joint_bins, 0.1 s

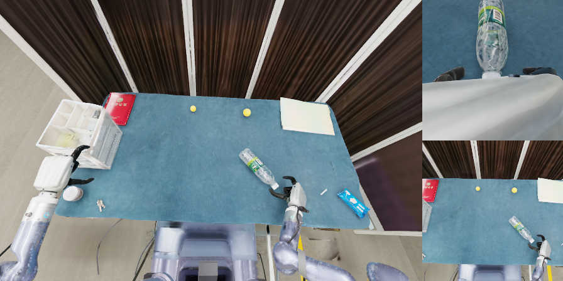R joints 6 -107 17 -97 -44 88 -22, 341 -294 56, 61 54 -58, 67 -74 1, 82, tips -5 78 133, -13 145 142, -18 79 85, -37 77 79, -49 76 65. L joints -5 -64 -3 -93 84 88 7, 316 442 215, 52 -45 -72, 85 18 50, 102, tips 18 68 139, 24 157 142, 28 79 84, 40 80 69, 58 77 63. Camera 150 15 794, 46 0 -89, 8 -100 4

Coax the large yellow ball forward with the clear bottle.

128 124 128 136 127 125 131 121 128 129 127 128 126 128 128 128 128 128 128 128 128 128 128 128 128 128 128 128 128 128 255 128 128 128 128 128 128 128 128 128 128 128 128 128 128 128
